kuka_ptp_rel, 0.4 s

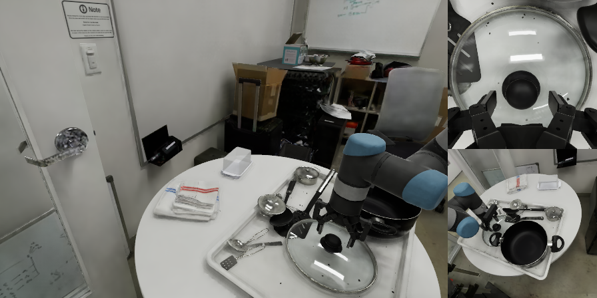R joints -191 -49 117 -158 -90 72, 542 32 78, 0 0 -100, -99 -12 0, 68. Camera 432 600 604, 61 -64 -47, -71 -70 2

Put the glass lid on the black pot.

PTP_REL {A1 -0.01, A2 0.51, A3 0.02, A4 -0.54, A5 0.00, A6 -0.01}
GRIP(68.0)
